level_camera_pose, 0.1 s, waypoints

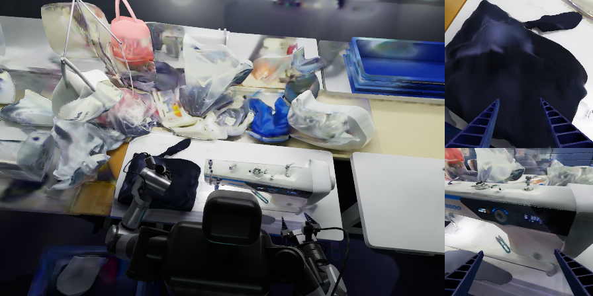R 344 1184 367, -18 27 95, 98 1 19, 103. L -278 1239 569, -12 87 48, 91 -10 41, 61. Camera 1401, 2 86 52, 100 -2 0
R586796342482527595598501519103 L430810392488587548591490541061

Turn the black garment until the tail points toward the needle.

L430811394484590541586493550060
